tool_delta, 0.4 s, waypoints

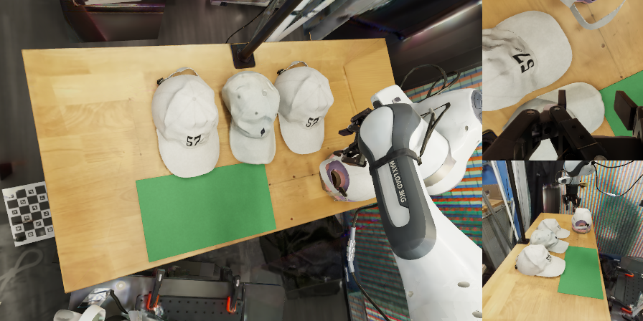R 535 649 149, 1 100 2, -31 2 -95, 50. Camera 886, 37 92 13, 93 -38 0

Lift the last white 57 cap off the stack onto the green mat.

R676480503498499449499
